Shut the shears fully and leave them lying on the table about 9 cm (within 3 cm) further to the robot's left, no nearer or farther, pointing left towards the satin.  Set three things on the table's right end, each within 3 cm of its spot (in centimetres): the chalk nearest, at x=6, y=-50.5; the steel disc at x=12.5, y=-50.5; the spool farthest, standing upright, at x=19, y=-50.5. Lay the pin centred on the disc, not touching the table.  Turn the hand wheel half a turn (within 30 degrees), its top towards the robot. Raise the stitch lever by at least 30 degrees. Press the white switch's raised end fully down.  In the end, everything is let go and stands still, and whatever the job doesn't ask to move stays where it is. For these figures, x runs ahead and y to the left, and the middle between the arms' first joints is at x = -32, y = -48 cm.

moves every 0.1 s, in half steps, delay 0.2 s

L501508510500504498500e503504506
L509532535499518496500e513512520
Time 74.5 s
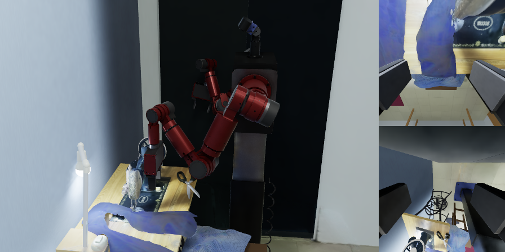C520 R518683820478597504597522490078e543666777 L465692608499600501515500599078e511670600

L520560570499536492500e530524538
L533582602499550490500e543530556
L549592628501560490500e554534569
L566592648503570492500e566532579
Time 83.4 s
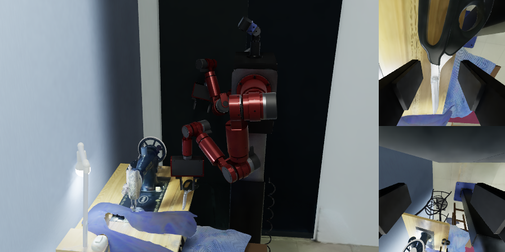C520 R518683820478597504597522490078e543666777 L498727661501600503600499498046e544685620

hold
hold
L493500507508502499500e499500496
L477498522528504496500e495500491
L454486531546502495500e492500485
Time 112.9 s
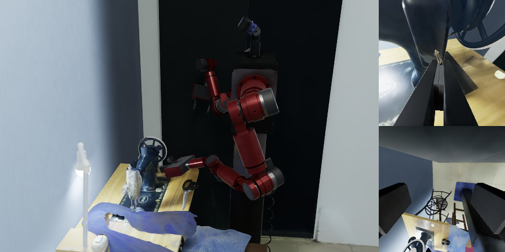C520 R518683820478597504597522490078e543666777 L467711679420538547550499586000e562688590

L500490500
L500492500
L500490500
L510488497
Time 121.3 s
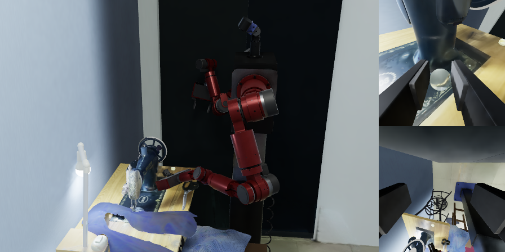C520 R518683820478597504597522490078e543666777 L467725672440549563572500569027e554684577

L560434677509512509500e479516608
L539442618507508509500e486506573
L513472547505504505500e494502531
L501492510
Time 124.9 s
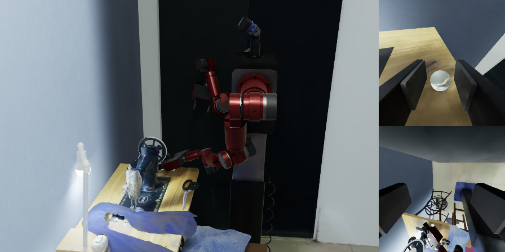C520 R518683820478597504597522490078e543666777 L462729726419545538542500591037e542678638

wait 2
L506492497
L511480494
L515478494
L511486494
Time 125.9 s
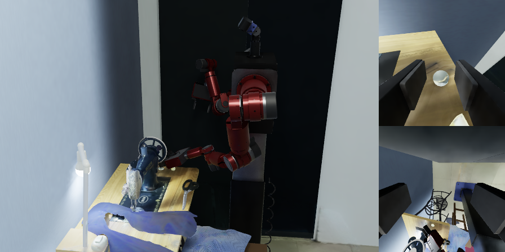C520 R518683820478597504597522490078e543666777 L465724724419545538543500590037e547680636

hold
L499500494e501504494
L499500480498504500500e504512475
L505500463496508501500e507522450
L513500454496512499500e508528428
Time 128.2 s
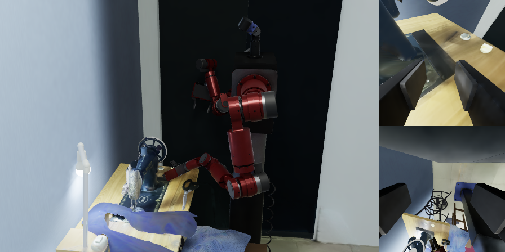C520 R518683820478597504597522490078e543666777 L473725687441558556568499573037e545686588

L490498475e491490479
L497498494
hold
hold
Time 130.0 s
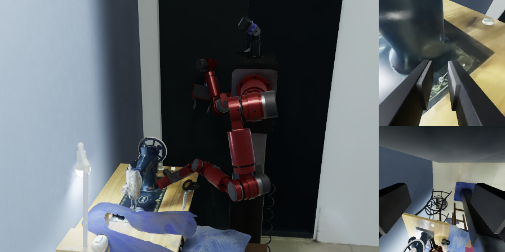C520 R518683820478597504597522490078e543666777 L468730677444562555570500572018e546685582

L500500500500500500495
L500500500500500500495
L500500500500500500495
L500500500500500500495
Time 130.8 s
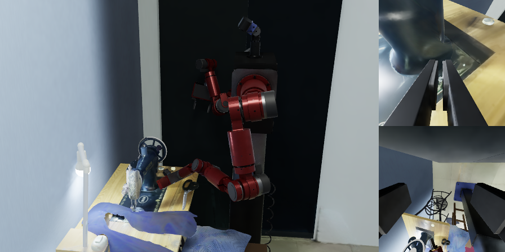C520 R518683820478597504597522490078e543666777 L468730677443562555570500572005e547685582

L504488497507500507500
L509484491510500511500
L511478490514500512500
L510480488514498512500
L507488493509498509500
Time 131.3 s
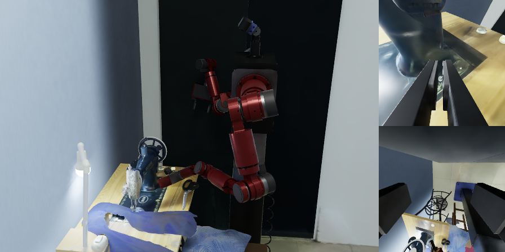C520 R518683820478597504597522490078e543666777 L468726676440553559570500571005e552685581

L505502495
hold
hold
hold
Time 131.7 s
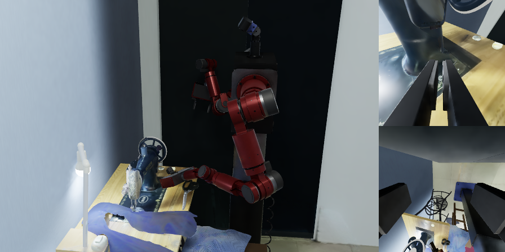C520 R518683820478597504597522490078e543666777 L469724675437547562570500572005e559686582

L510506541500502498500e490506526
L535504632501504496500e470518583
L549474699504508499500e456520626
L537454668505508505500e463508608
L513468577505504505500e483502549
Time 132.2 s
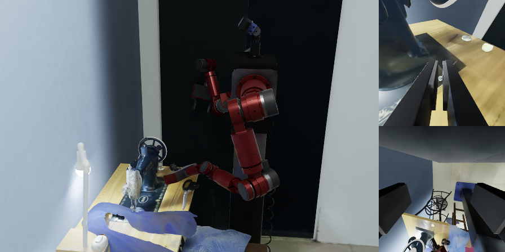C520 R518683820478597504597522490078e543666777 L475725693439548563571498570005e557687590

L502492516
hold
hold
hold
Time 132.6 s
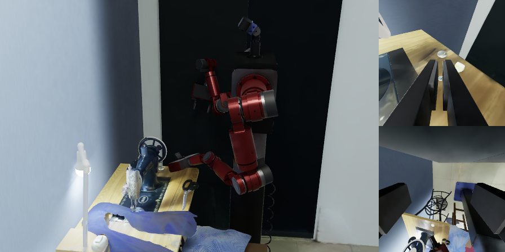C520 R518683820478597504597522490078e543666777 L478720709439545565573499568005e552688602

L494504503500496498500e499500510
L481516509498488498500e498500531
L466524517496478499500e494496557
L459524526496472499500e491492576
L459514538498472500500e491486588
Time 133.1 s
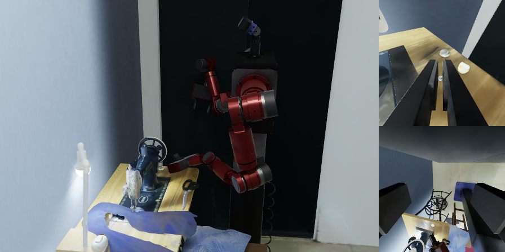C520 R518683820478597504597522490078e543666777 L475723709435547560568499573005e552688607

L466504545500474502500e491480588
L476494546505478503500e489478580
L486486540505484503500e491478562
L494488527502490502500e494484539
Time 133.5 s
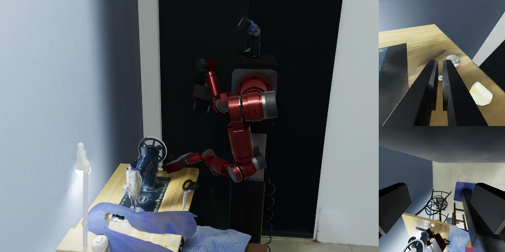C520 R518683820478597504597522490078e543666777 L467727717424547545551501586005e550685623

L498494514e498494516
L501498504
hold
hold
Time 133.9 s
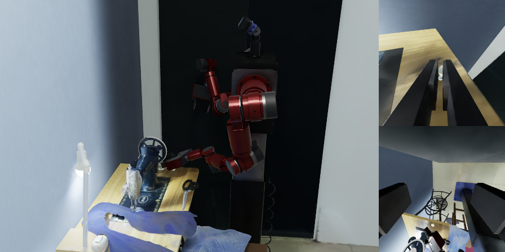C520 R518683820478597504597522490078e543666777 L466725721421546540546500589005e549682631

hold
L492506503
L485510506
L487506506
L493506505
L494508503
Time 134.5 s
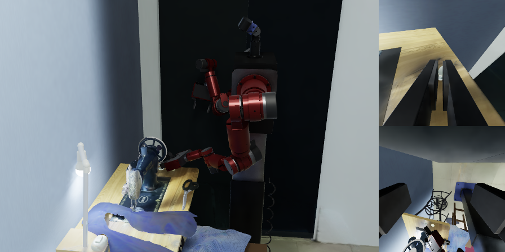C520 R518683820478597504597522490078e543666777 L465727722421546540546500589005e547682632

L496504501
L498504500
L498502500500500500514
L498500500500500500513
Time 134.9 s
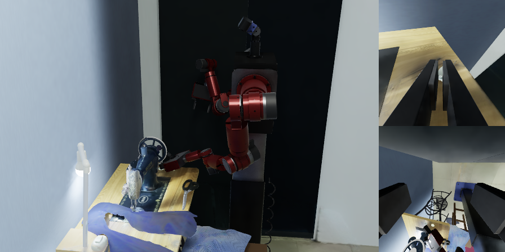C520 R518683820478597504597522490078e543666777 L464728722421546540546500589005e546681633

hold
Le508500503
Le510500503
hold
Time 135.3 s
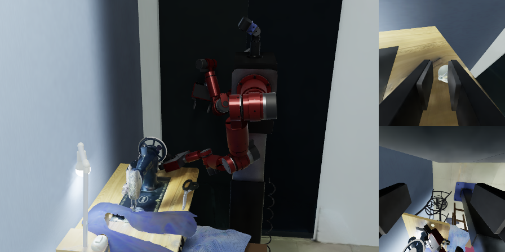C520 R518683820478597504597522490078e543666777 L463728722421546541546500589018e545681633

L500494500
L500488500
L510486497500500500518
L519486491500500500518
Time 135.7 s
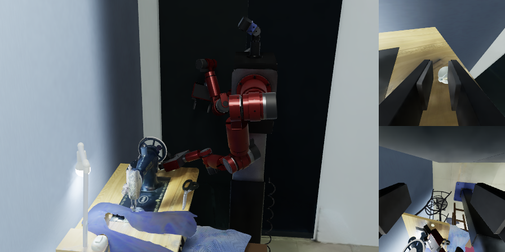C520 R518683820478597504597522490078e543666777 L463727722421546540546500589018e547681633

L521486489
L521486491
L513492494
L503498495
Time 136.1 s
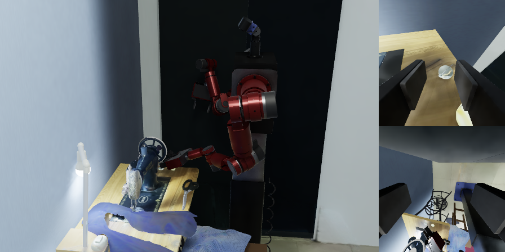C520 R518683820478597504597522490078e543666777 L467724721421546541546500589037e551683632

L500500498
hold
hold
hold
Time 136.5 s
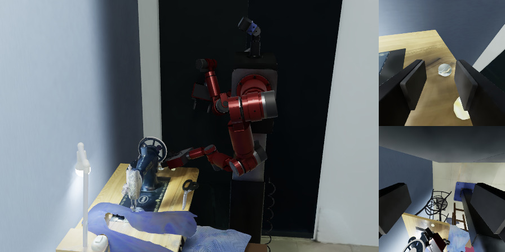C520 R518683820478597504597522490078e543666777 L468723720421546541546500589037e553683631

hold
hold
L501500494500502500500e501504490
L503502479498508502500e503512467
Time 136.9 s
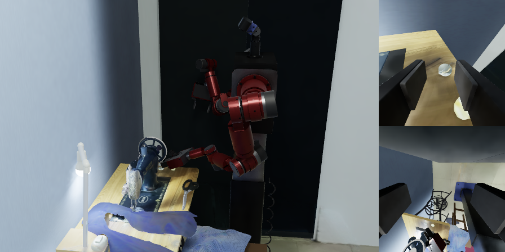C520 R518683820478597504597522490078e543666777 L468723720421546540546500589037e553683630

L509504464498514502500e506520441
L517500453498520502500e507522420
L525490450497526505500e509520406
L534482453499528506500e506514404
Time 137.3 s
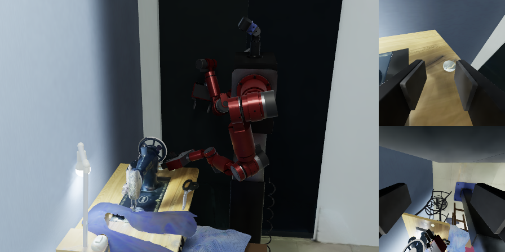C520 R518683820478597504597522490078e543666777 L469723715424545547553501585037e554686622

L537476460503526506500e505508410
L534478469503522504500e504502429
L521484481500512502500e502500457
L509496493e500500484
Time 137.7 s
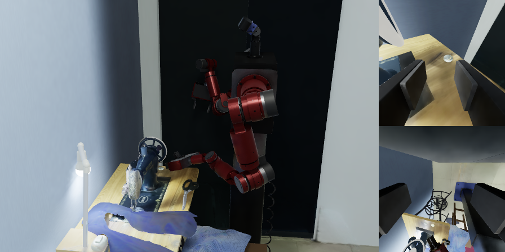C520 R518683820478597504597522490078e543666777 L476718707433542562569502573037e555689604

L502500500
hold
hold
hold
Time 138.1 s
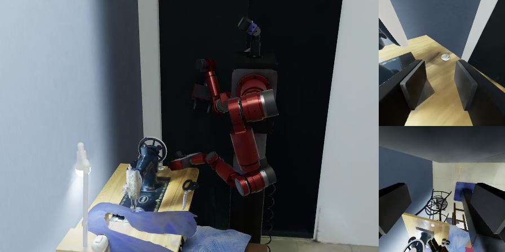C520 R518683820478597504597522490078e543666777 L478716706435541564571503570037e556688598

L481514454496490499500e507500479
L442544337487464492500e525494434
L413560203474438490500e542482387
L449536303481462495500e527486423
L462508279480460499500e528474417
L446472166472436502500e539454379
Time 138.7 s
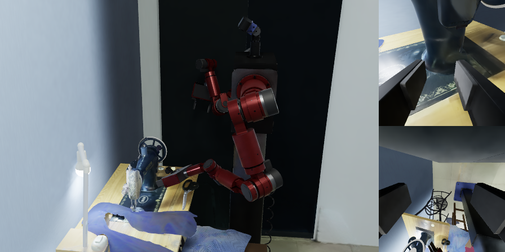C520 R518683820478597504597522490078e543666777 L466724668422550538548509587037e561686585

L477476299482464503500e521468422
L489460356487474506500e514470443
L487452356487472506500e513470448
L497478436492490503500e504484473
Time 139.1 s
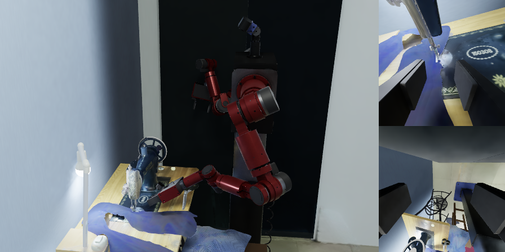C520 R518683820478597504597522490078e543666777 L458720618415552503517522596037e566680568

L501496490
hold
hold
hold
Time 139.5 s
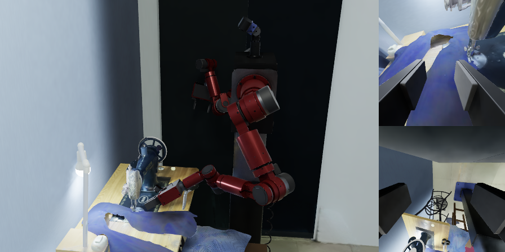C520 R518683820478597504597522490078e543666777 L457715605414550494509527596037e566677563

L482498484498496500500e493504505
L441494444498484500500e473514524
L401488401500470500500e452524545
L388482381504462497500e434528562
L399480387514462496500e427522567
L423484416520468497500e436514560
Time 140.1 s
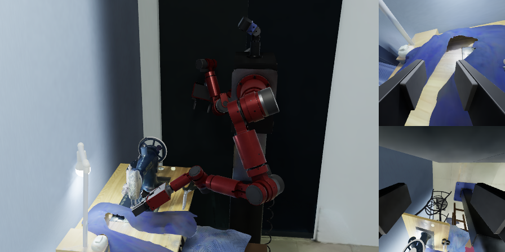C520 R518683820478597504597522490078e543666777 L443715589417552480494528596037e560680569

L455490452514480498500e457506539
L482494484506494499500e482502515
L496498499
hold
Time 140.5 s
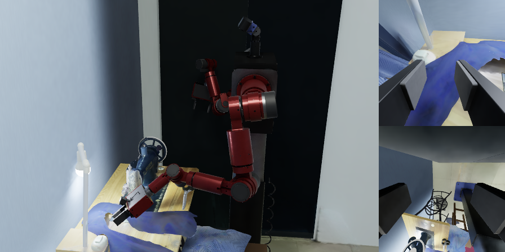C520 R518683820478597504597522490078e543666777 L429713574423557470477519595037e549683579

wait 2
L482500476504494499500e481500511
L445502429520482497500e440494531
L425500412534474497500e408486546
L441496440531478502500e423484539
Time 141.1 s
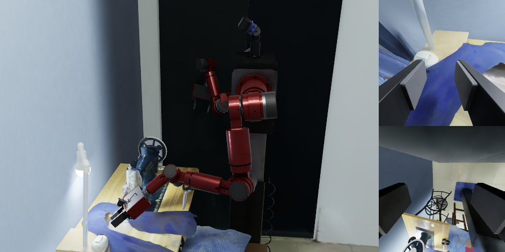C520 R518683820478597504597522490078e543666777 L426713569425559470474516595037e546683581

L471492480515492504500e464490517
L493498497
hold
hold
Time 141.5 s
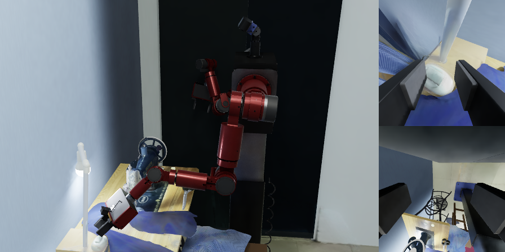C520 R518683820478597504597522490078e543666777 L417713559429564472463500593037e534681587

hold
L500502502500500500495
L498504502500500500495
L498506502500500500495
L498506502500500500495
L500506502500500500495
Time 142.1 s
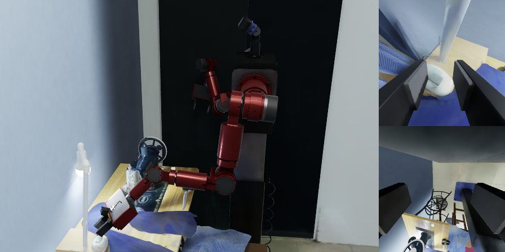C520 R518683820478597504597522490078e543666777 L416714559429564472463500593031e534681587

L500504500500500500495
L500504500502500500495
L500504502500500500495
L500504500500500500495
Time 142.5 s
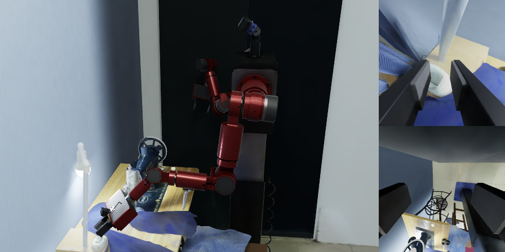C520 R518683820478597504597522490078e543666777 L416715559429564472463500593024e534681588

L500506502500500500495
L500506500500500500495
L500506500500500500495
L500504500500500500495
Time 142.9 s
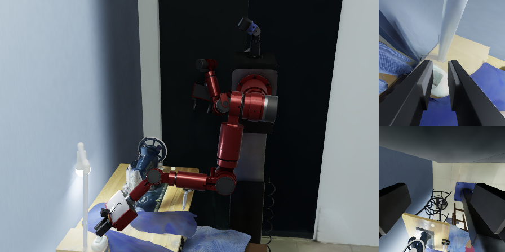C520 R518683820478597504597522490078e543666777 L416716559428564472463500593017e534681588

L500504500500500500495
L500502500500500500495
L502502500500500498495
L502502500500500500495
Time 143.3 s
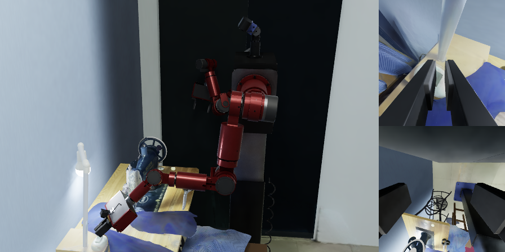C520 R518683820478597504597522490078e543666777 L416716559428564472463500593009e534681588

hold
hold
hold
hold
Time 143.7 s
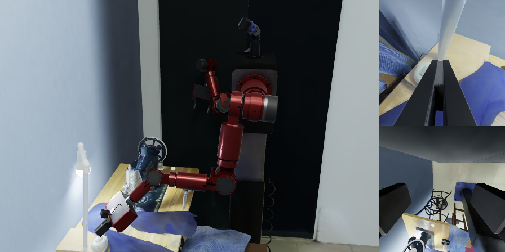C520 R518683820478597504597522490078e543666777 L416717559428564472463500593000e534681588

hold
hold
hold
hold
hold
hold
L500502500
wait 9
L500494500
L500486500
L506482501498498502537
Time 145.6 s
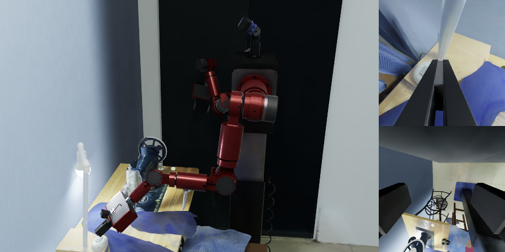C520 R518683820478597504597522490078e543666777 L416717559428564472463499593000e534681588

L514480502497496505537
L521484505497494507521
L521484505499494506500
L521484505499496506500
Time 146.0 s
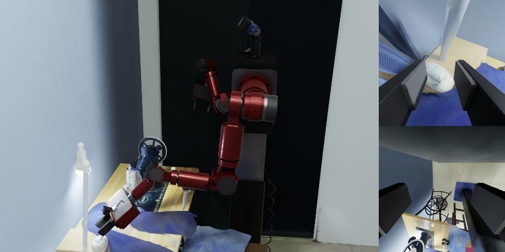C520 R518683820478597504597522490078e543666777 L418713559428562469461500592036e536682590

L521482505497496507500
L521484505497496507500
L517486504499496506500
L510496503
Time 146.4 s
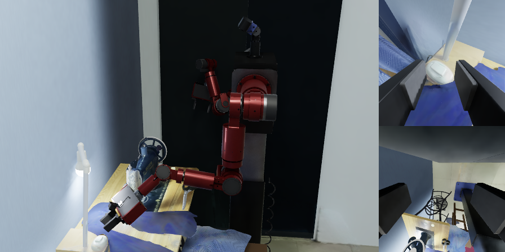C520 R518683820478597504597522490078e543666777 L423709560426557465458500591037e541684593

hold
hold
hold
hold
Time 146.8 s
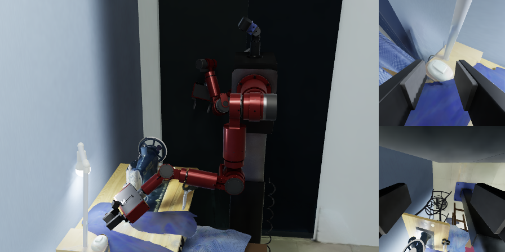C520 R518683820478597504597522490078e543666777 L425708560425556464456500590037e543685595

R494496503502498502500e500500500
R479488507507496505500e498498502
R457474512516492510500e496496503
R436458515522488515500e492494503
R417444514527482520500e491492505
R400426508532478526500e489490506
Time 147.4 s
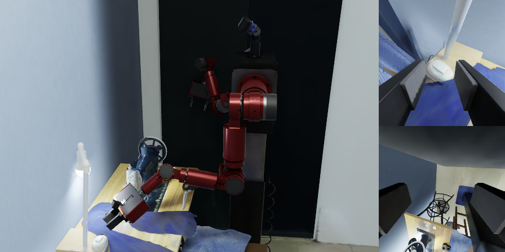C520 R511679822472595512596529497078e542665777 L425708560425556464456500590037e543685595

R386408494537476529500e487488506
R375390474539472535500e487486506
R369376448542468538500e487486506
R371368418544464538500e485484506
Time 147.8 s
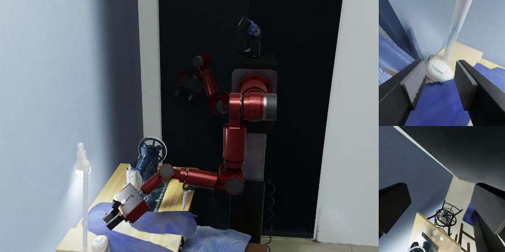C520 R488660822449581528586546523078e539663778 L425708561425556464456500590037e543685595

R378368384542460538500e483480507
R389372350540456539500e482480505
R407384321540452537500e484478502
R426404297539450535500e484478502
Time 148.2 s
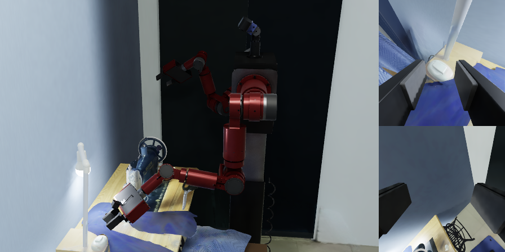C520 R459632800419551530557555561078e536659780 L425708561425556464456500590037e543685595

R448434279537450531500e486478500
R470466268534448525500e488478498
R489500269533448519500e488478498
R503532281531450516500e488480498
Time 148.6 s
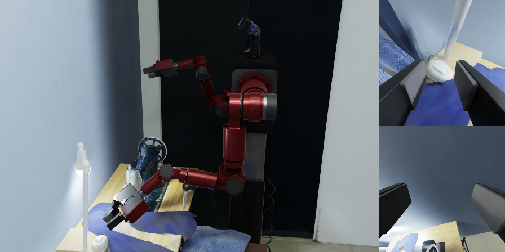C520 R444613754403522504513543589078e533655780 L425708561425556464456500590037e543685595

R515562298530452510500e489480495
R525588321529458504500e491482493
R528604346526462500500e493482493
R528616373524464497500e493486495
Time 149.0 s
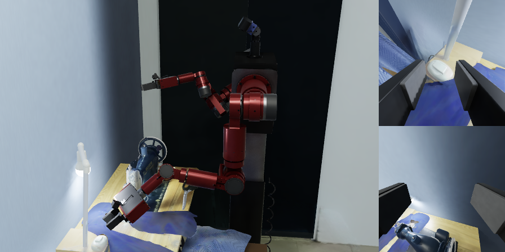C520 R446622706406515470473521594078e531651779 L425708561425556464456500590037e543685595

R526620401521470495500e495488497
R524620426521474495500e495490497
R519614447519478493500e495492497
R513604466515484492500e497492496
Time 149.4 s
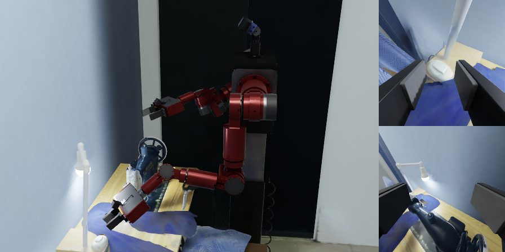C520 R452647679418525449449507586078e529648778 L425708560425556464456500590037e543685595

R511590476513486494500e497494496
R506574487511488494500e498496498
R501558496507492495500e498496498
R500540500506496497500e500498498
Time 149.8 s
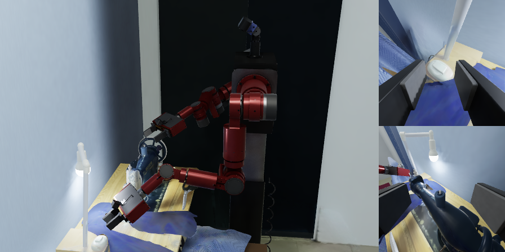C520 R455669671427535442438501579078e529646777 L425708560425556464456500590037e543685595

R500522502e500498498
R500508500e500500500
hold
hold
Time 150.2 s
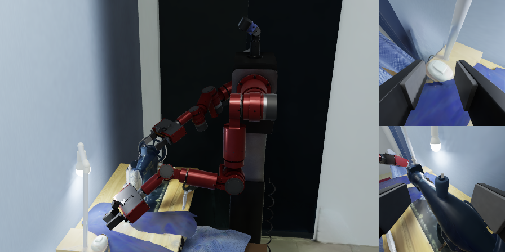C520 R456676671429539441436500577078e529646776 L425708560425556464456500590037e543685595

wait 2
R491504493500500500495
R484508484500500500495
R481508483500500500495
R481508483500500500495
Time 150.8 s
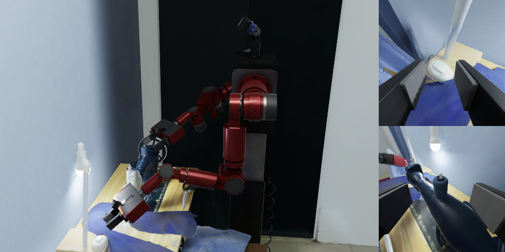C520 R454677670429539441436500577075e529645775 L425708560425556464456500590037e543685595

R482510484500500500495e527506462
R488508486500500500495e525508466
R492508487500500498495
R488506488500500500495
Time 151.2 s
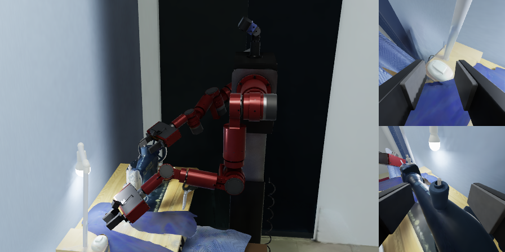C520 R450679666429539441436499577068e533645767 L425708560425556464456500590037e543685595

R490504489500500500495
R495504493500500500495
R497502496500500500495
R500500498500500500495
